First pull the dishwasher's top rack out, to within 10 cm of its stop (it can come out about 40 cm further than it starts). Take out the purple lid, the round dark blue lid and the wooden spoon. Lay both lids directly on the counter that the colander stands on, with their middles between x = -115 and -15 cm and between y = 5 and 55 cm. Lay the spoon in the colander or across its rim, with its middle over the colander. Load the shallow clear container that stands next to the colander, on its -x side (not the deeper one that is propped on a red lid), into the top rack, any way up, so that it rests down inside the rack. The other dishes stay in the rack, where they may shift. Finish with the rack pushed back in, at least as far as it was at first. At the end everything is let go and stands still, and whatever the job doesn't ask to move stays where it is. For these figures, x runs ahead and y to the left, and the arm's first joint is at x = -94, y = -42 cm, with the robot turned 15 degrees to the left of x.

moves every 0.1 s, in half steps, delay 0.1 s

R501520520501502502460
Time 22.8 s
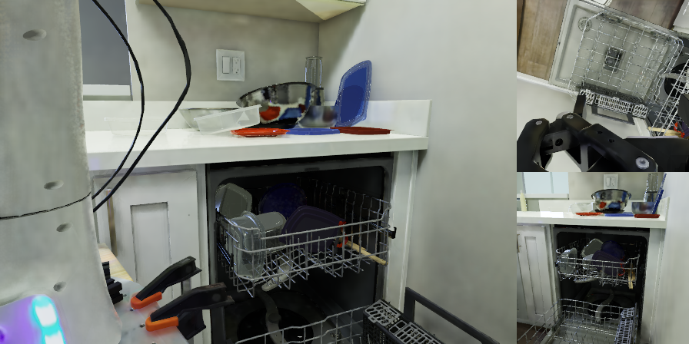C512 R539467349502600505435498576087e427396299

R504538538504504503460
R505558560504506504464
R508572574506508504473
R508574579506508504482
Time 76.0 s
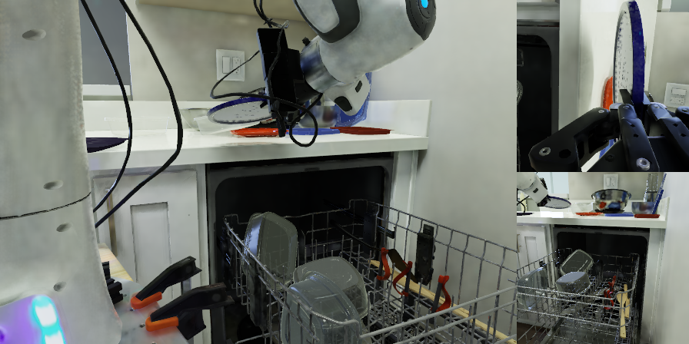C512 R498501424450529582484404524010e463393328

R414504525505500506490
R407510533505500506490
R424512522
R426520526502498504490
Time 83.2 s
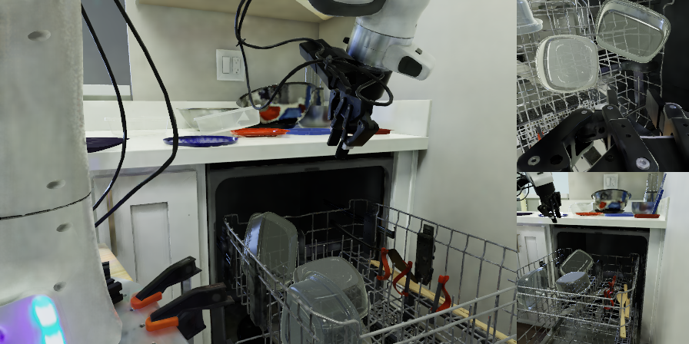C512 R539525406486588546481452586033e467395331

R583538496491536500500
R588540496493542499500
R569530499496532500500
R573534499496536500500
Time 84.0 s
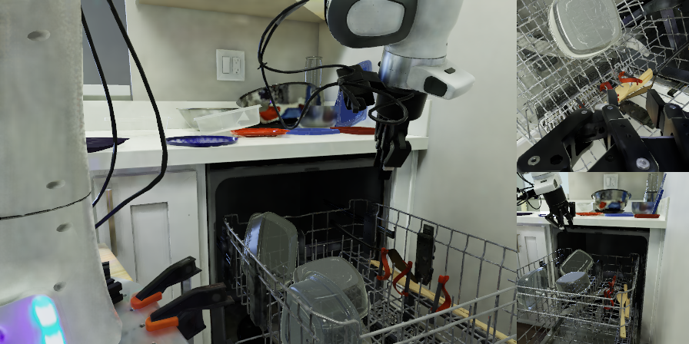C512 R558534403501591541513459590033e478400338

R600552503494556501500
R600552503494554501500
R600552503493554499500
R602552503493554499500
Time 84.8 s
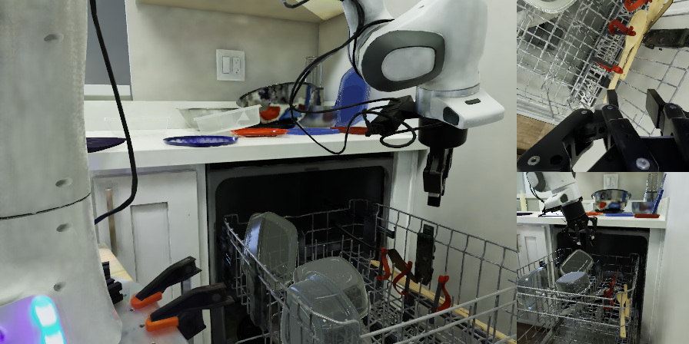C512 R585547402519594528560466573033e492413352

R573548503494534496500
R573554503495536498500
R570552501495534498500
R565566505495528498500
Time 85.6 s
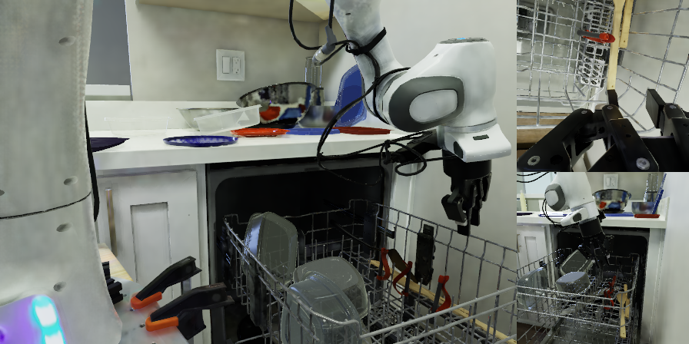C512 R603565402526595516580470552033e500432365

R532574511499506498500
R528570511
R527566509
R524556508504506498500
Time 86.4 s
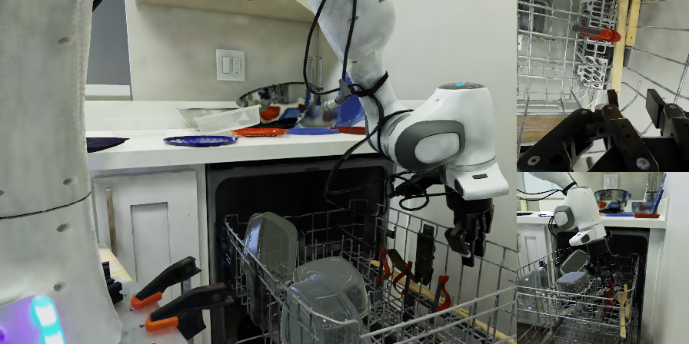C512 R607579404526596513580471552033e505446370

R512526505506504499500
R510526506506504499500
R510526506506504499500
R509522504506504499500
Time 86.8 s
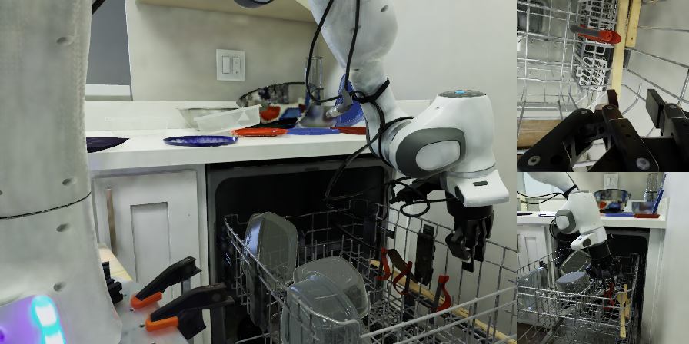C512 R608583405527595513580470552033e506449370

R508516503506504499500
R505512502507504501500
R505508502505504502500
R504506503505504502500
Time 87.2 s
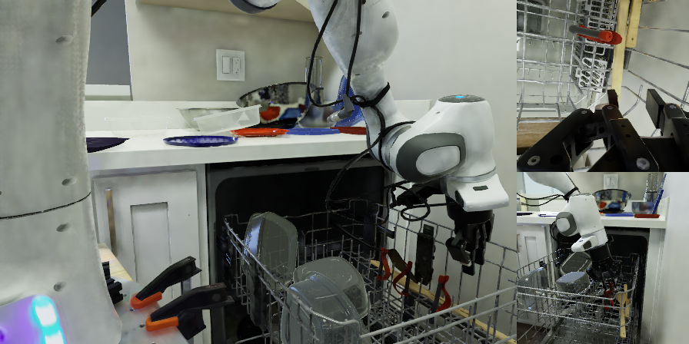C512 R608584405527595513580470552033e507451370

R504506503505504502500
R501508502505504502500
R500506500
hold
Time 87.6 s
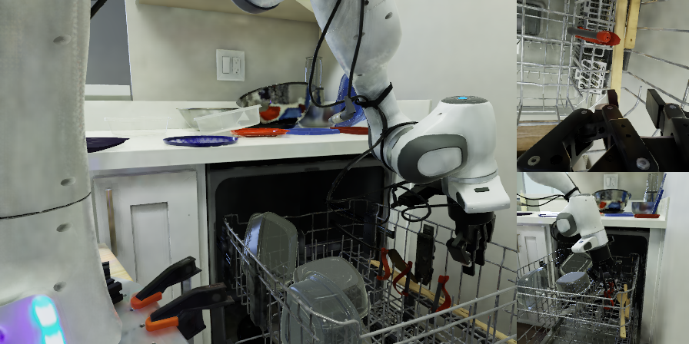C512 R609585405526595515581470550033e508451369

hold
hold
hold
hold
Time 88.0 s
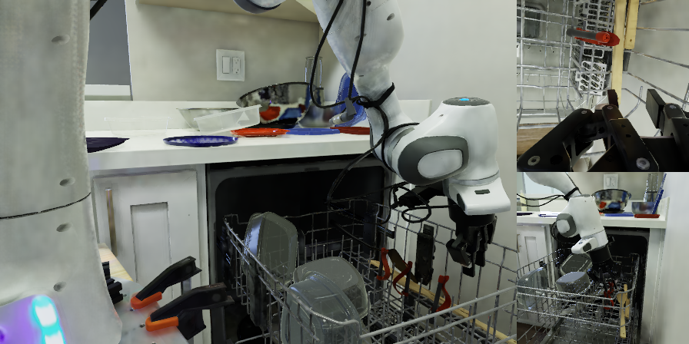C512 R609585405526595516582469549033e508452369

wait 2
R505526502
R512554505
R517580507
R523598511
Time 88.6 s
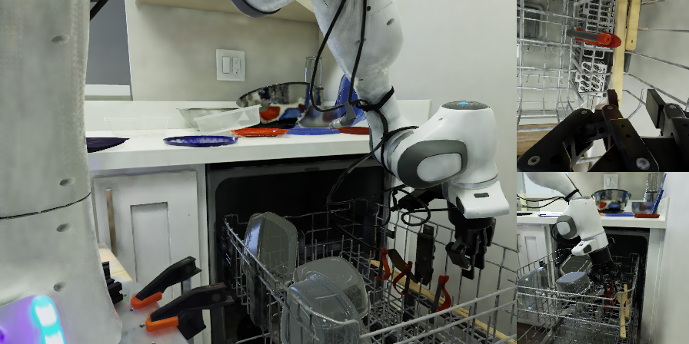C512 R609589406526595515581470550033e509456369

R525586510
R525566510
R523544511
R521528512
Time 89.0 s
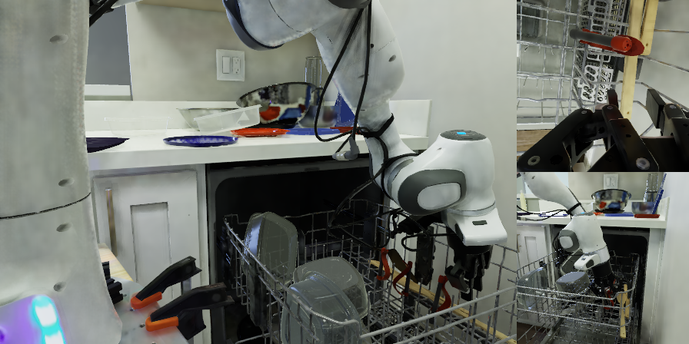C512 R611601406526595515581470551033e511466369

R519522511
R515522508
R513524507
R510526506
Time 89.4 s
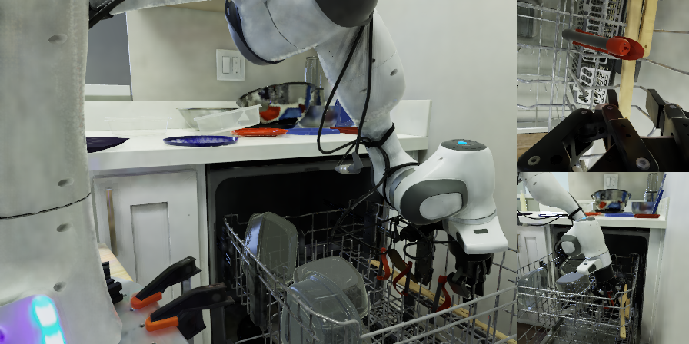C512 R612604407527595515580469551033e511471369

R510534506
R512540505
R515550508
R518560509
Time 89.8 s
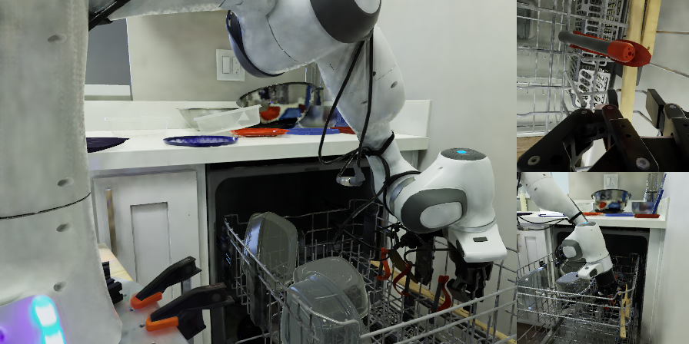C512 R613608408528595516580468550033e512477368

R515548508
R520546508
R523540511
R521530510
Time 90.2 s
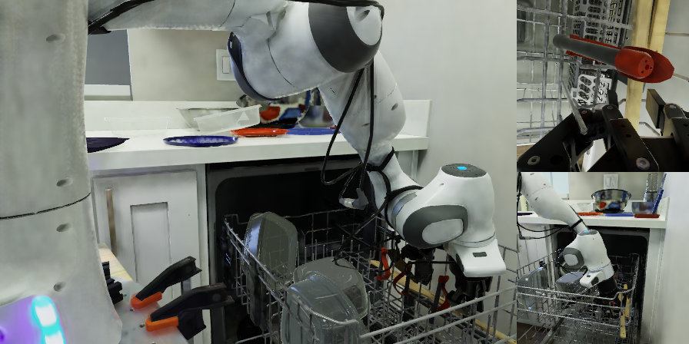C512 R615615409528595517581468549033e512484367

R521528510
R518526509
R517526507
R513522504
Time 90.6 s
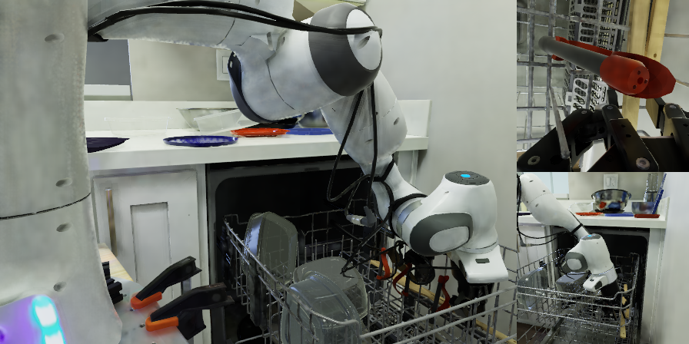C512 R618618411528595517581467549033e512493365

R511522504
R507522501
R507524501
R504522500495500503500
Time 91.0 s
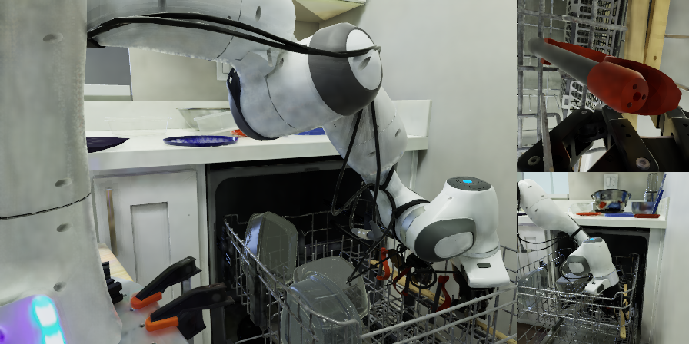C512 R619621412528594518581467549033e511498362

R504518498495500503500
R501512497494500501500
R501506497495500503500
R500504496495500503500e505506488
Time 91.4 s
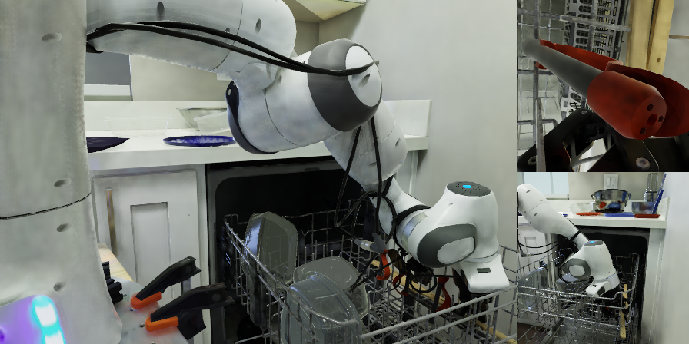C512 R620623412528594518581467549033e511502361

R498502496495500503500
R497504495495500503500
R498502496
hold
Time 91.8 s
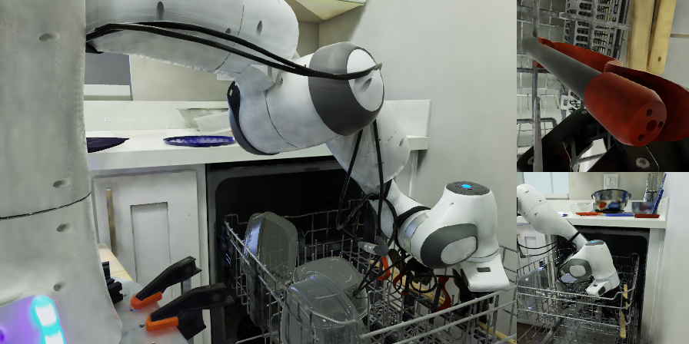C512 R620623411528595516581468550033e511503360

hold
hold
hold
hold
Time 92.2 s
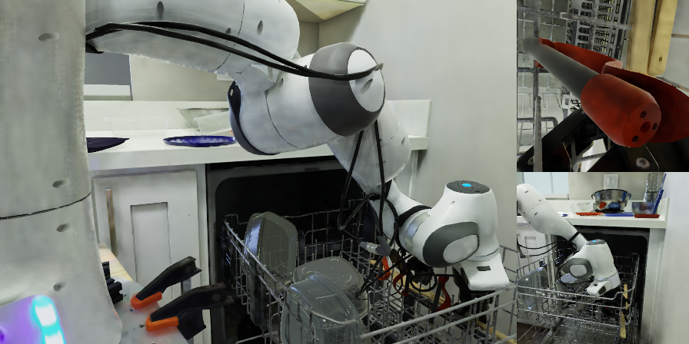C512 R620623411527595515581469550033e512503360

hold
R500500500500500500466
R500500500500500500466
R500500500500500500470
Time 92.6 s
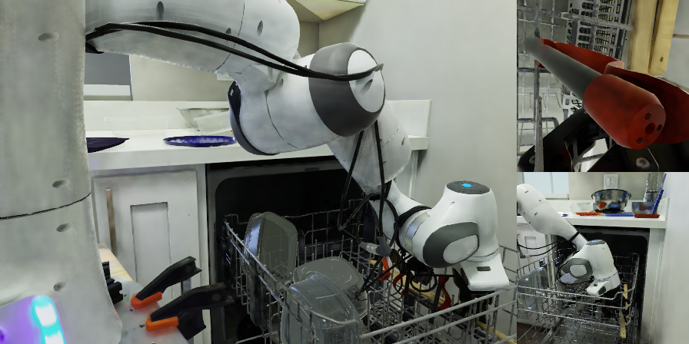C512 R620623411527595515581469550021e512503360

R500500500500500500479
R498500501500500500479
R498500501500500500479
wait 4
R492494497
R486488494502500499490
R478480491504498500490
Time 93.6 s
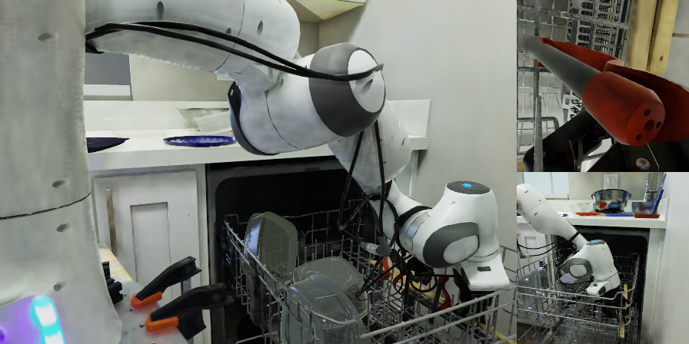C512 R620623411528595515581468549021e512501360

R472470489505496502490
R471460492511496508490
R476450496514494511490
R479442499515494513490
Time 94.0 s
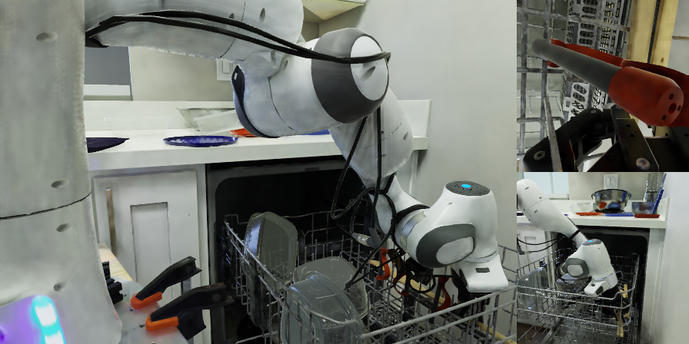C512 R618621411526594520581467549021e514495361

R482436500516496510490
R481434498513498507490
R480432496509500504490
R479424497
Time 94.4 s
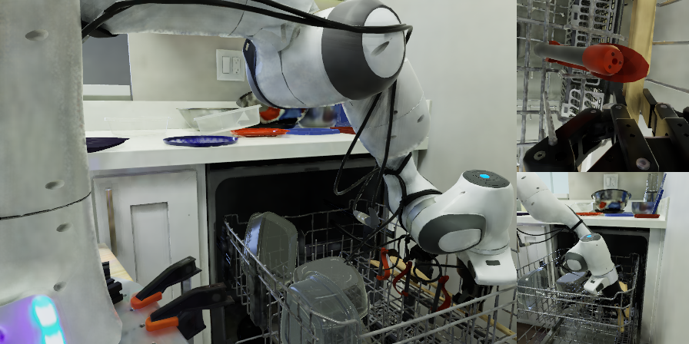C512 R617614413523594527581467548021e517486360

R479414499502502499490
R481394503501504497490
R477384503
R471368492496504497490
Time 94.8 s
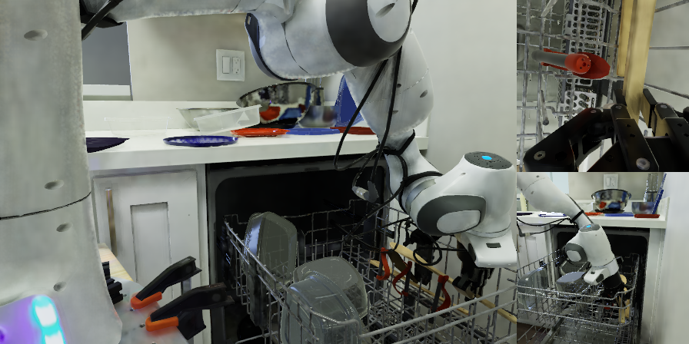C512 R617605415523593528581465547021e517477360

R469354482496506497490
R467342474494506496490
R464336469494506496490
R462336465494508496490
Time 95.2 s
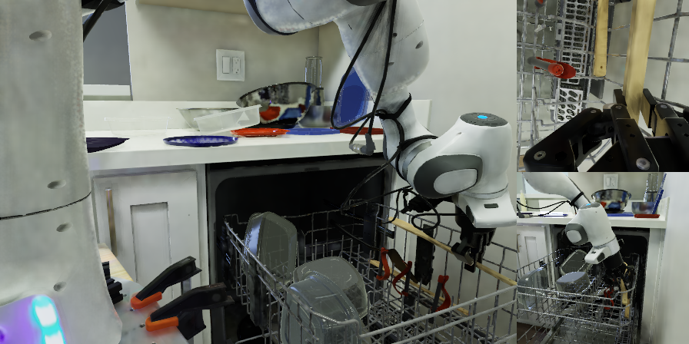C512 R617584417526592528580463548021e514458363

R460338464494508496490
R460364464495508498490
R461388466496508500490
R465428466496508502490
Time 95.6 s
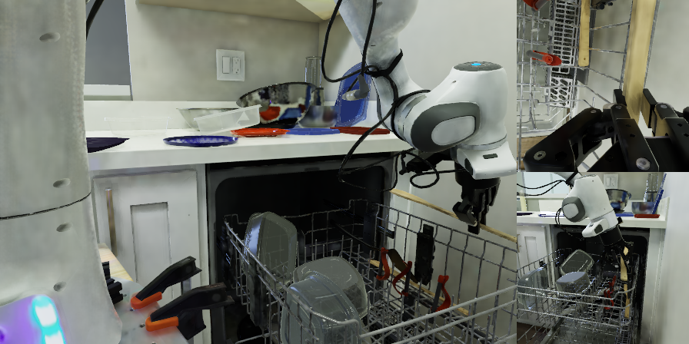C512 R615563417530592526579461547021e509443363

R470460468497506504490
R477482471497506504490
R482490473
R487490478
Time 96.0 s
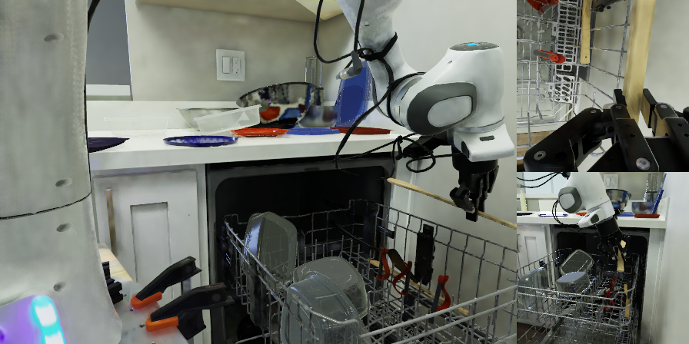C512 R613560416529592525580462547021e506437363

R490486480
R491484487
R492486493
R494490496
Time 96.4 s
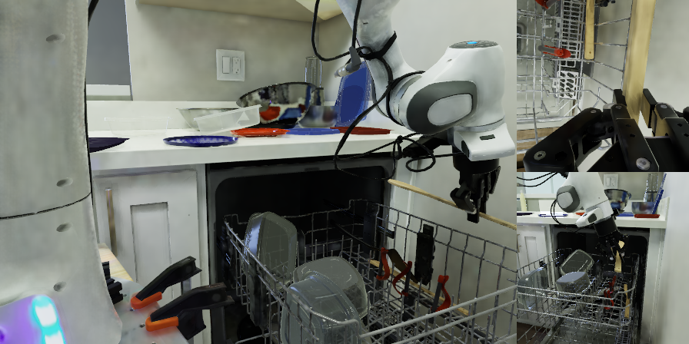C512 R612559413529593524581463546021e505436363

R496496500
hold
R503504501
R504504503
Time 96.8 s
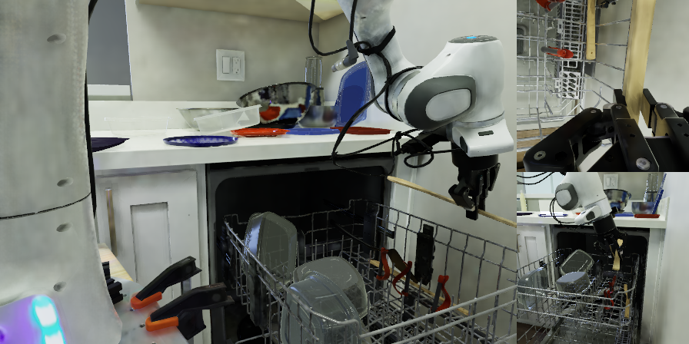C512 R611558413529593524581463545020e504434363

R505504502
R505504502
R505502502
R505502502
R505502502
R505502502
R488476499501498497490
R471450496501496497490
R447412493503496496490
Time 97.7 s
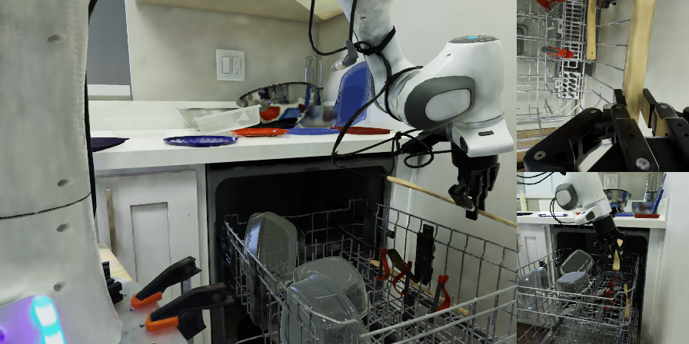C512 R611558413529593524581463545020e503433362

R421378486502496495490
R402356482504496494490
R415388482503496496490
R407388480503496496490
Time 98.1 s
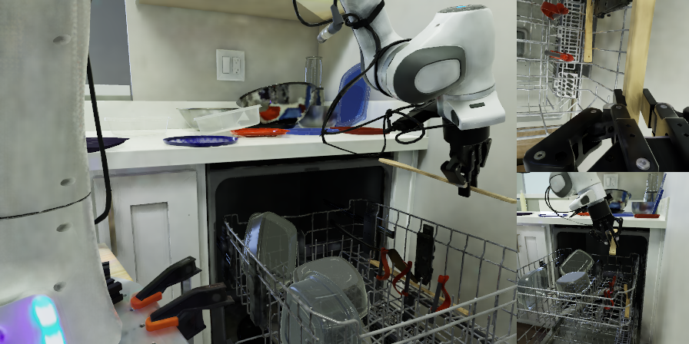C512 R603541414530591527579460546020e495421359

R400392483502496495490
R389386488499494494490
R376382506500494491490
R366382518500496491490
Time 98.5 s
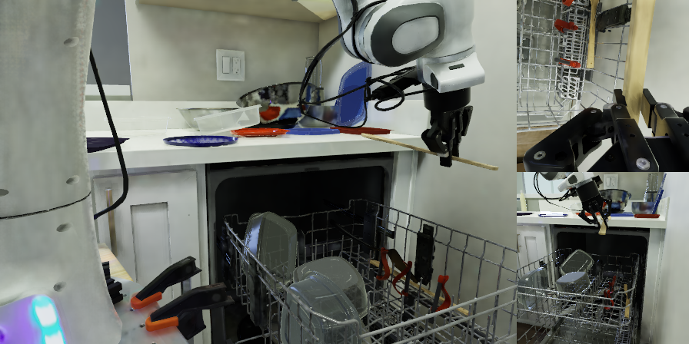C512 R591526415531591529577458549020e483409353

R359390531502496490490
R359398540502496490490
R361404545504496491490
R363408548506496490490
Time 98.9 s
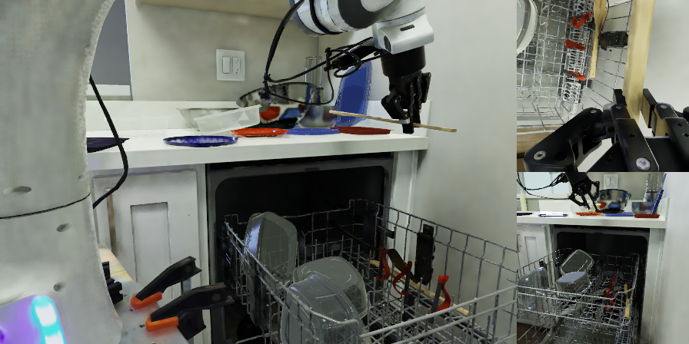C512 R575513421533590529574456552020e471400345

R366408549506496490490
R369408550509496491490
R382418546508496494490
R396428539506498495490
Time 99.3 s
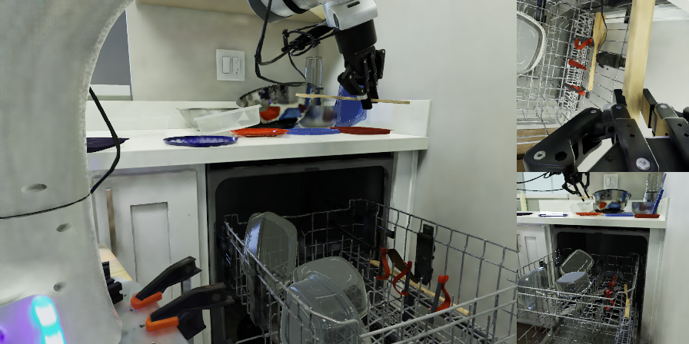C512 R554499431536588531570452553020e463394333

R409434537506498495490
R435452526504498496490
R437456530504498494490
R435458535504498494490
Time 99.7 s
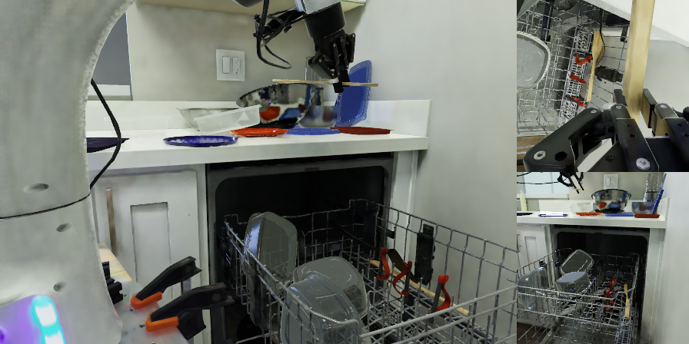C512 R543492437537587534568450554020e460393326

R426456544504498494490
R440462537504498494490
R442462540504498494490
R442462545504498491490
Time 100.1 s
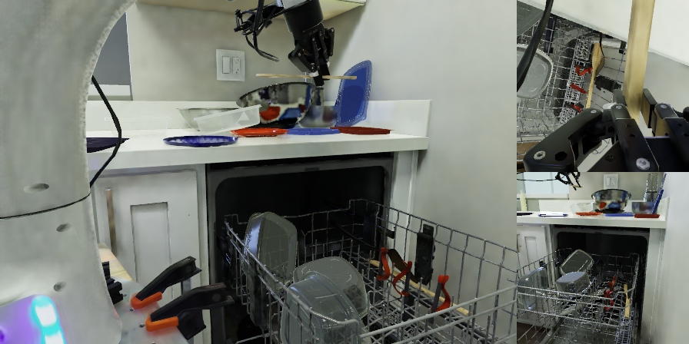C512 R533488443537586535566449555020e458392325

R436460555504498491490
R447464547503498492490
R445466552504498494490
R446468558504498491490
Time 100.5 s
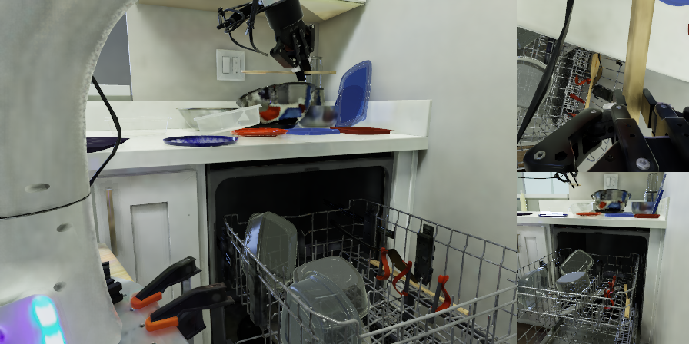C512 R523485449537585537564448556020e456392325

R441468565506498490490
R453474557504500491490
R453482562505498493490
R453486571505498493490
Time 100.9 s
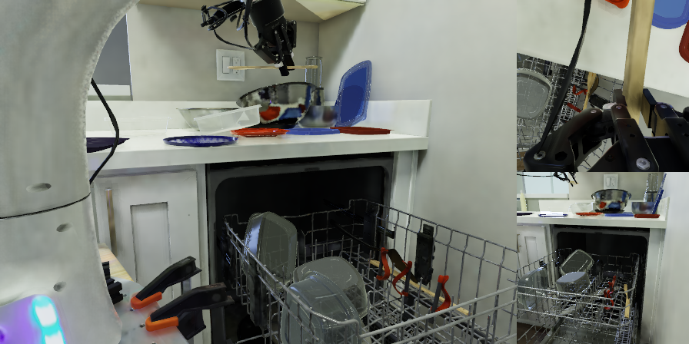C512 R514482456538584539562445556020e455392326

R446490581504498491490
R457492571504500491490
R455492576505498493490
R453492580505498493490
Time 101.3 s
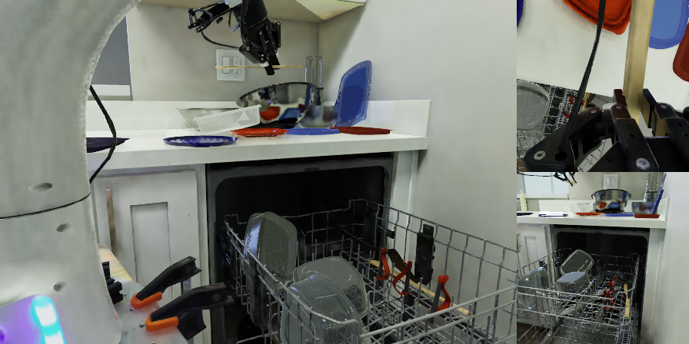C512 R506481464539583541560444557020e454393330

R447492587505498493490
R457492575505498493490
R454494577505498493490
R453494580507498492490
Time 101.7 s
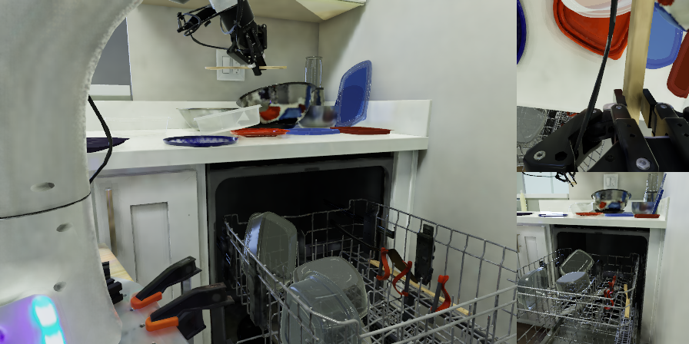C512 R498481473539582543558442558020e454394336

R446492588507498492490
R454494574507498492490
R452494578507498492490
R451494581507498492490
